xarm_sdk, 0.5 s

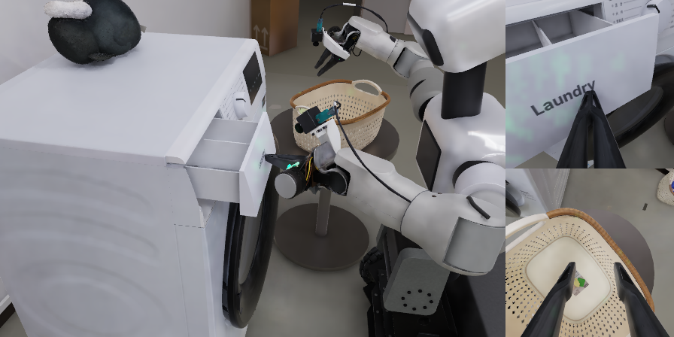R 251 -462 735, 57 -13 -81, 15 -95 26, 35. L 353 143 800, 82 -54 -18, -56 -82 -9, 0. Camera 324 762 1190, 8 -83 -56, -100 -10 0
right.set_servo_cartesian([250.6, -462.1, 735.0, 162.3, -32.0, 18.5])
right.set_gripper_position(725)
left.set_servo_cartesian([353.4, 143.4, 799.5, -153.9, -78.3, -60.0])
left.set_gripper_position(0)

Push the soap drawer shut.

right.set_servo_cartesian([250.6, -462.1, 735.0, 162.3, -31.9, 18.5])
right.set_gripper_position(743)
left.set_servo_cartesian([379.5, 140.5, 796.8, -155.1, -80.9, -54.1])
